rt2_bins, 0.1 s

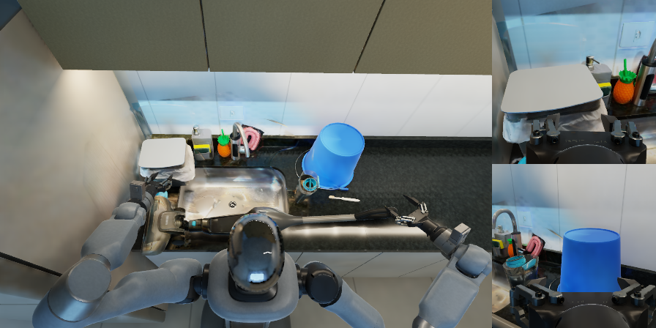R 306 -570 280, 84 47 -26, 49 -87 -1, 103. L 437 367 247, 86 -13 -50, -15 -99 -1, 63. Camera -145 33 1204, 56 -1 -83, 0 -100 2

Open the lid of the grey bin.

0 128 128 128 128 128 128 0 134 134 119 128 126 133 200
